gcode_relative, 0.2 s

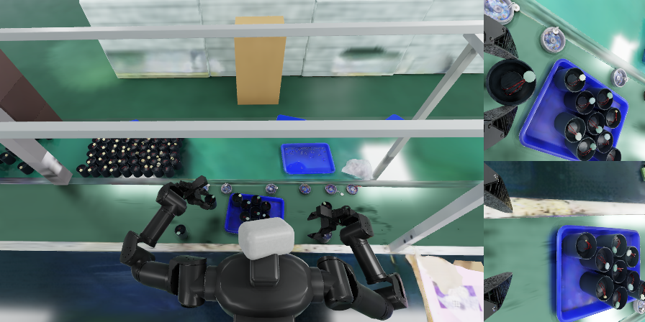R 337 -262 112, 7 56 -82, 99 -12 1, 81. L 473 259 153, 20 -52 -83, -93 -35 0, 62. Camera -143 42 1420, 57 3 -82, 2 -100 -3

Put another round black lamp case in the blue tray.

T1 G91 G1 X-6.5 Y-44.0 Z-4.0 A-0.1 B0.1 C-0.9 S81.7
T2 G91 G1 X-6.3 Y-56.6 Z-4.6 A0.0 B0.0 C0.0 S20.4
